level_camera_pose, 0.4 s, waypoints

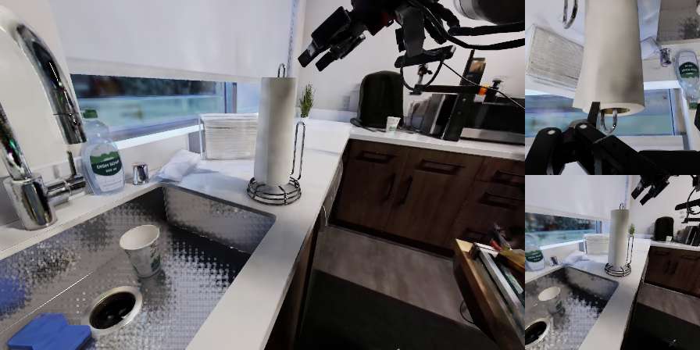R 97 -42 497, -63 65 43, -56 -1 -83, 87. Camera 299, 2 39 92, 100 -4 0
R524489374437565543444499417087

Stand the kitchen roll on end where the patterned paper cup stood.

R526489381440564547439500421087
